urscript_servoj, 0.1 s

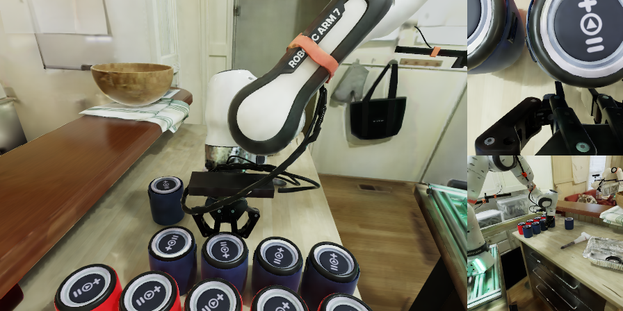R joints 18 35 7 -111 22 142 69, 541 294 37, -14 27 -95, 90 44 -1, 23. Camera 372 624 440, 38 -80 -45, -89 -45 4
servoj([0.3114, 0.6094, 0.1135, -1.9302, 0.3822, 2.4838, 1.2049])
rq_move(186)

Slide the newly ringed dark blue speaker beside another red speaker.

servoj([0.3060, 0.6061, 0.1127, -1.9292, 0.3799, 2.4795, 1.2015])
rq_move(189)
